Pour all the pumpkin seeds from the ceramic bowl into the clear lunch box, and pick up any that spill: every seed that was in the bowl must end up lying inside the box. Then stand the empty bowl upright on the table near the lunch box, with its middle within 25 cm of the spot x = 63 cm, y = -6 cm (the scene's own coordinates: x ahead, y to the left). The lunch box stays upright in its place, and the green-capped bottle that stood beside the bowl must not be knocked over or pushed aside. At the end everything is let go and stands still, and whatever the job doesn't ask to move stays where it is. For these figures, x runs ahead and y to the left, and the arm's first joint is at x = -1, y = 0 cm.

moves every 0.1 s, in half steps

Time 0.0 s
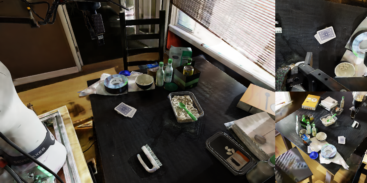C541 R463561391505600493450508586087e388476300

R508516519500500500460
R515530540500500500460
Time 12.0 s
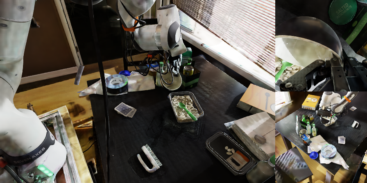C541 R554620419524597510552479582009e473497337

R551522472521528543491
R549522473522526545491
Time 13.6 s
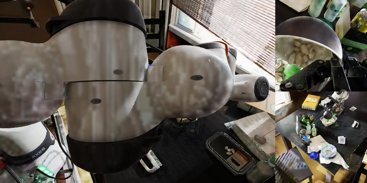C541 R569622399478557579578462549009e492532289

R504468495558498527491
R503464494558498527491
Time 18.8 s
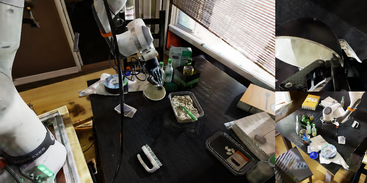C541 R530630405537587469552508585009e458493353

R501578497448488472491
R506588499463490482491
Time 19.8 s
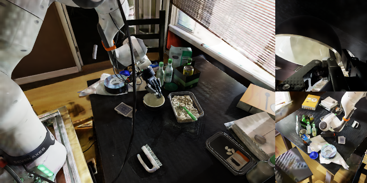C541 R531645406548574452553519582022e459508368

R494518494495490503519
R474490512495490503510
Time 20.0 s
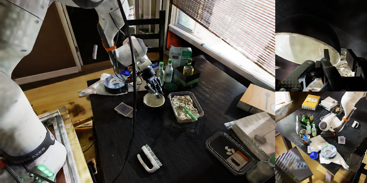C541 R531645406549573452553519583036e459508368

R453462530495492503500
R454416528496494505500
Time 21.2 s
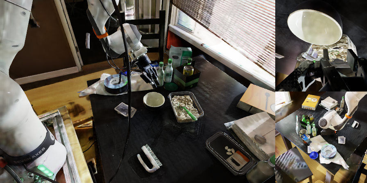C541 R526629409549572452550522584037e453499364

R497496504
R499500503
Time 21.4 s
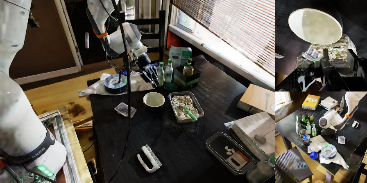C541 R526629409549573452550522584037e453498363

hold
R501504502
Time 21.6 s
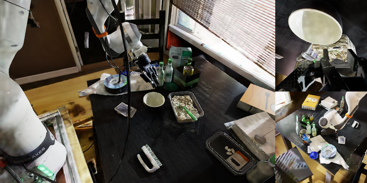C541 R525629409549573453549522584037e453498363

R501504502
hold
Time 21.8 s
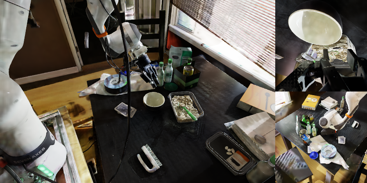C541 R525629409549573453549521584037e453498363

hold
hold
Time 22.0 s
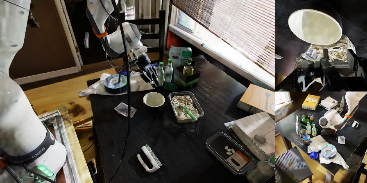C541 R525629409549573453549521584037e453498363

hold
hold
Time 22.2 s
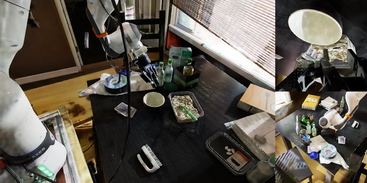C541 R525629409549573453549521584037e453498363

hold
hold
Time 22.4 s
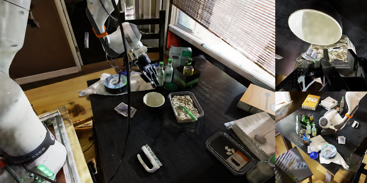C541 R525629409549573453549521584037e453498363

hold
hold
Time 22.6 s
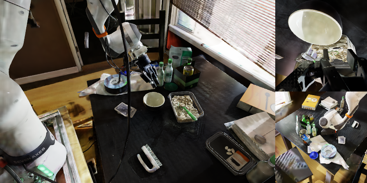C541 R525629409549573453549521584037e453498363

hold
hold
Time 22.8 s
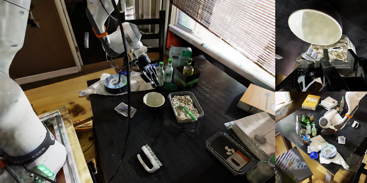C541 R525629409549573453549521584037e453498363

done
